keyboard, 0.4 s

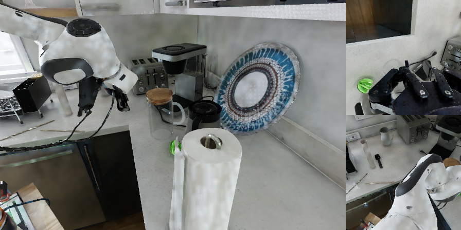R -191 317 625, 2 84 54, -23 -52 82, 40. Camera 514, -1 51 86, 100 2 0

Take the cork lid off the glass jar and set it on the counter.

> d46 r21 s9 i9 e12 j2
